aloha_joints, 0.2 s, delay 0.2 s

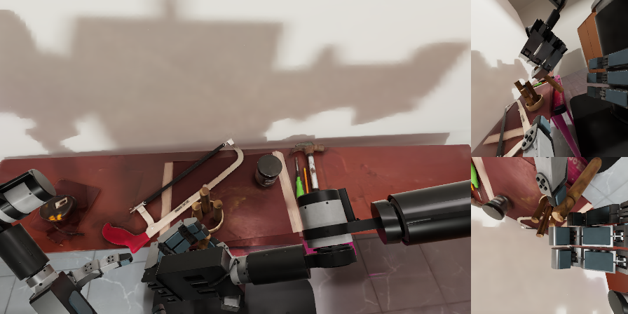R joints 150 -79 -20 75 -125 4 -55, 343 97 136, 87 -12 -47, -21 -97 -14, 0, tips -113 -72 125, -103 -102 118, -53 -84 100, -32 -103 93. L joints 1 75 -86 91 -43 57 -94, 267 244 87, 67 -73 -14, -71 -69 15, 109, tips -110 45 143, -155 168 134, -129 188 131, -104 208 123. Torso joints 10. Base. Camera 220 57 734, 49 -5 -87, 0 -100 6
[0.022, 1.309, -1.493, 1.585, -0.757, 1.003, -1.633, 0.96, -0.110, 0.045, 0.143, -0.155, 0.168, 0.134, -0.129, 0.188, 0.131, -0.104, 0.208, 0.123, 2.613, -1.385, -0.358, 1.308, -2.182, 0.069, -0.965, 0.00, -0.113, -0.072, 0.125, -0.103, -0.102, 0.118, -0.053, -0.084, 0.100, -0.032, -0.103, 0.093, 0.010, 0.000, 0.000, 0.000]

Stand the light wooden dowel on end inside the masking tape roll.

[0.022, 1.309, -1.493, 1.585, -0.757, 1.003, -1.633, 0.95, -0.110, 0.045, 0.143, -0.156, 0.169, 0.134, -0.130, 0.189, 0.131, -0.104, 0.209, 0.123, 2.610, -1.501, -0.291, 1.266, -2.442, 0.371, -0.992, 0.00, -0.114, -0.072, 0.125, -0.103, -0.103, 0.118, -0.052, -0.084, 0.100, -0.031, -0.102, 0.093, 0.010, 0.000, 0.000, 0.000]
